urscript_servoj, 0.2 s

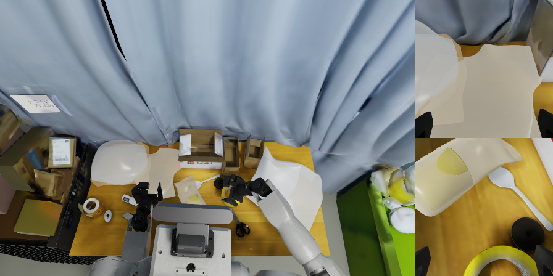R joints -1 -44 25 115 -2 -32 57, 430 -106 133, 13 69 -71, 98 -19 0, 89. L joints -32 4 3 -125 5 25 -1, 438 252 142, 93 1 -37, 2 -100 1, 89. Camera -12 -34 1398, 50 2 -87, 6 -100 1
servoj([-0.0192, -0.7619, 0.4343, 2.0023, -0.0371, -0.5666, 0.9904]) # right
rq_move(2) # right
servoj([-0.5552, 0.0639, 0.0526, -2.1845, 0.0893, 0.4404, -0.0098]) # left
rq_move(2) # left

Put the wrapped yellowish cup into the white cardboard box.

servoj([-0.3552, -0.7869, 0.7160, 1.8925, 0.1271, -0.4173, 1.3151]) # right
